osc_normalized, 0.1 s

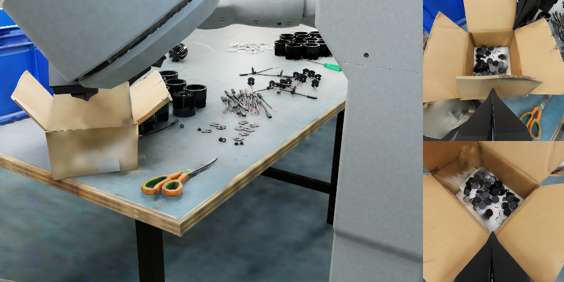R 583 43 115, -2 65 -76, 100 2 0, 0. L 492 236 158, 49 -49 -72, -70 -71 1, 0. Camera -167 820 426, 52 -76 -39, -83 -56 0

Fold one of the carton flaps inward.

[0.000, 0.000, 0.000, 0.000, 0.000, 0.000, 1.00, 0.059, -0.037, -0.069, 0.031, 0.020, 0.006, 1.00]
